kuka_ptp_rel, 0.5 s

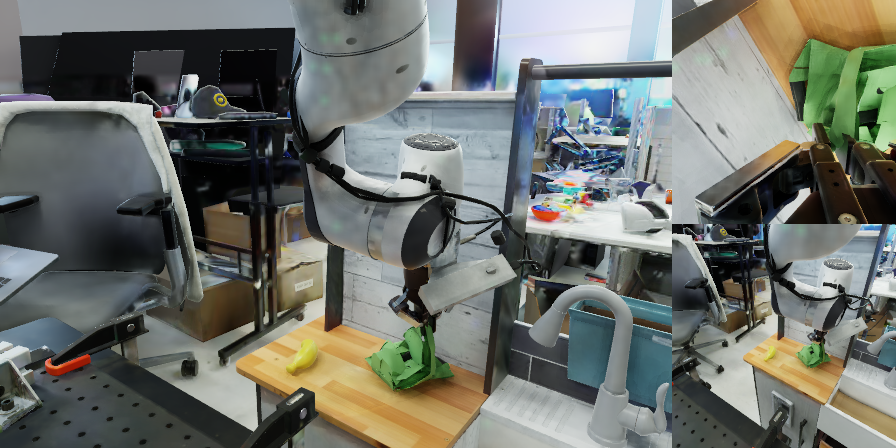R joints -23 73 21 -80 -23 168 -59, 759 -30 90, 35 15 -93, -84 49 -24, 9. Camera 91 -365 460, 76 60 -26, 62 -78 0

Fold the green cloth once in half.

PTP_REL {A1 2.73, A2 0.12, A3 -3.61, A4 -0.05, A5 -0.19, A6 6.09, A7 2.82}
GRIP(22.0)
